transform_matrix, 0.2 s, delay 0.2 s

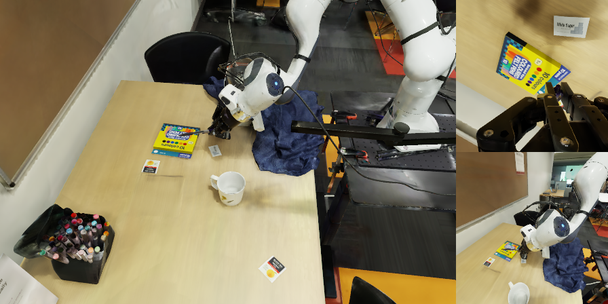R 678 62 132, 59 -21 -78, -23 88 -41, 15. Camera 552 933 975, 5 -67 -74, -100 -8 0
matrix: -0.775 -0.234 0.587 0.678 -0.423 0.882 -0.206 0.062 -0.469 -0.408 -0.783 0.132; gripper: 0.015

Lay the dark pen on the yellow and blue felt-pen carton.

matrix: -0.789 0.042 0.614 0.744 -0.129 0.964 -0.232 0.041 -0.601 -0.262 -0.755 0.103; gripper: 0.000
